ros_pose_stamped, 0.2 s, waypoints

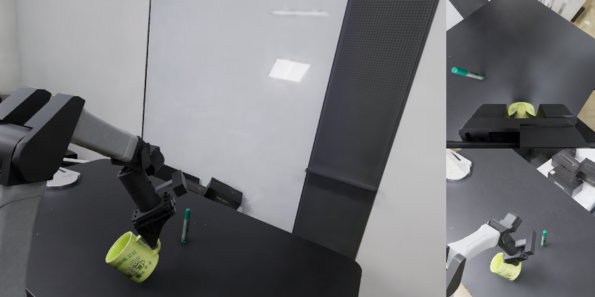R 365 27 121, 32 -41 -85, -77 -64 2, 14. Camera -99 -365 559, 86 43 -28, 48 -87 14
pose: {position: {x: 0.3654, y: 0.0273, z: 0.1206}, orientation: {x: 0.874, y: -0.404, z: 0.240, w: 0.124}}
gripper: {position: 0.0145}

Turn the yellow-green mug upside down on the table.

pose: {position: {x: 0.3795, y: 0.0142, z: 0.1524}, orientation: {x: 0.823, y: -0.398, z: 0.376, w: 0.151}}
gripper: {position: 0.0000}
